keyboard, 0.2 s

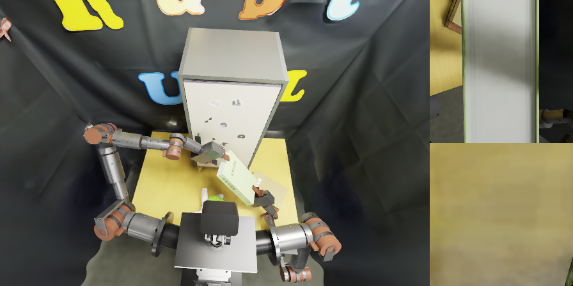R 220 1032 311, -64 -68 37, -73 69 1, 40. L 47 851 405, 68 73 0, 73 -68 -2, 72. Camera 1396, 2 86 51, 100 -2 0

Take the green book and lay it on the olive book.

R> x4 L> a8 r7 s1
